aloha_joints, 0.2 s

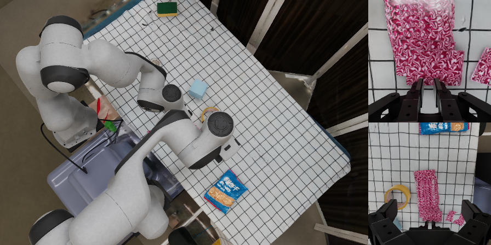R joints 0 -41 -1 -153 1 113 46, 335 -250 317, 2 2 -100, -100 2 -2, 85. L joints -19 14 -18 -148 14 161 -2, 342 -28 40, 0 1 -100, -100 4 0, 15. Camera 147 -318 1345, 16 17 -97, 75 -66 0
[-0.329, 0.249, -0.309, -2.578, 0.243, 2.804, -0.033, 0.18, 0.008, -0.718, -0.016, -2.674, 0.010, 1.979, 0.797, 1.00]

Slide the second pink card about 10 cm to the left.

[-0.358, 0.276, -0.290, -2.581, 0.274, 2.835, -0.074, 0.18, 0.008, -0.718, -0.016, -2.674, 0.010, 1.979, 0.797, 1.00]
